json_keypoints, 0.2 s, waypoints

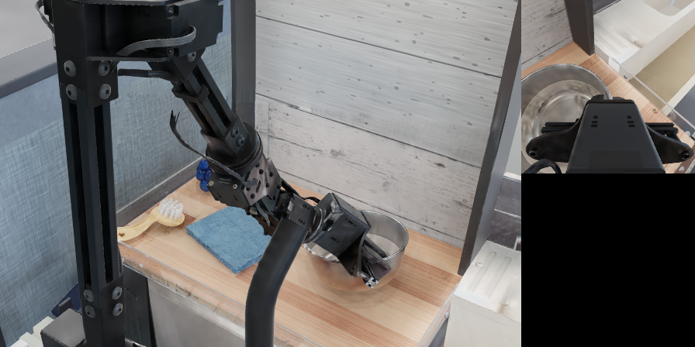R 294 -67 62, 53 -52 -67, -67 -74 5, 8. Camera -194 -283 522, 67 50 -55, 60 -80 0
{"arm": {"points": [231.0, -5.3, 143.2, 303.8, -56.8, 61.7, 284.9, -77.8, 63.0]}}

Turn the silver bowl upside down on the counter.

{"arm": {"points": [237.1, 5.2, 156.4, 308.3, -54.5, 79.9, 296.3, -70.1, 83.4]}}
